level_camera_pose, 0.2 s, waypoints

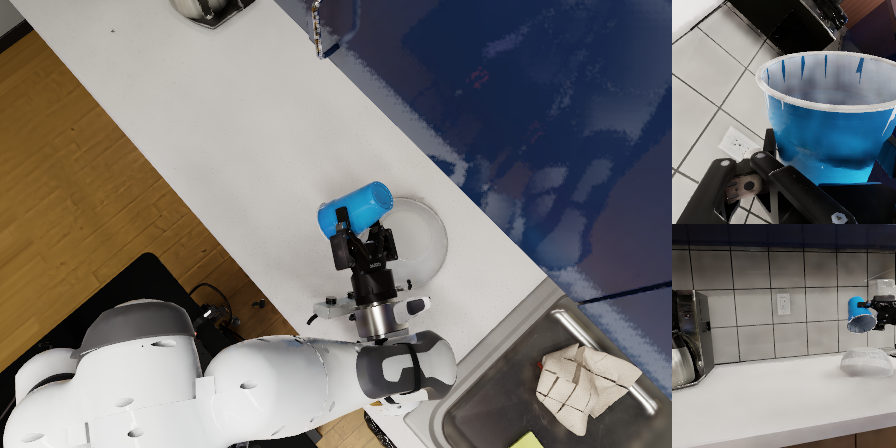R 28 940 251, -21 -10 97, -67 -71 -22, 75. Camera 1174, -1 97 23, 100 1 0
R507735313479490597433429478075

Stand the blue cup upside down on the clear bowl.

R520736311471484594410470467074
